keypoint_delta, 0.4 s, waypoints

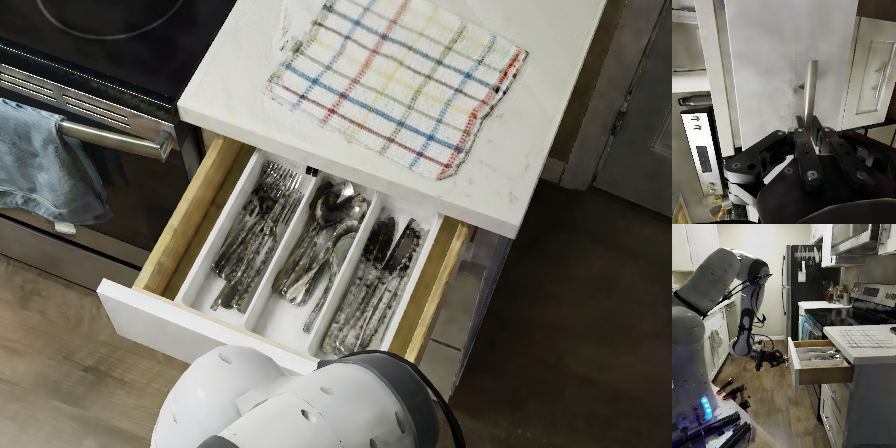R -112 1329 444, 37 33 87, -13 94 -31, 13. Camera 1190, 0 89 46, 100 0 0

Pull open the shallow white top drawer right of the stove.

R498496494496516495499491503
